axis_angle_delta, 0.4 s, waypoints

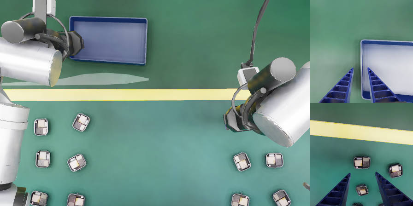R 326 -206 56, 0 0 -100, 14 -99 0, 56. L 552 249 28, 50 2 -86, 4 -100 0, 32. Camera 300 5 709, 11 1 -99, 0 -100 -1

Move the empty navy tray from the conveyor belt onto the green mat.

right position: 0.0 0.0 0.0; rotation: 0.63 -0.72 0.28 0.1; gripper: 5.5
left position: 0.5 -0.1 -1.1; rotation: -0.05 0.74 -0.68 0.2; gripper: 3.1
